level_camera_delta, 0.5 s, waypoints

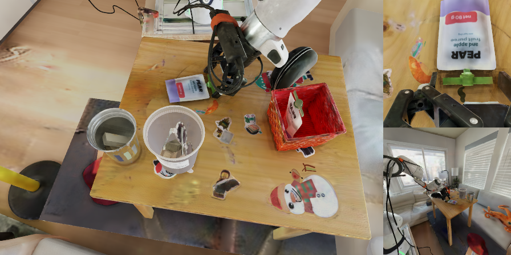R 46 547 417, -55 82 -14, -23 1 97, 85. Camera 557, -1 89 46, 100 1 0

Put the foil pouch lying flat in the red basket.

R501500500501500501459
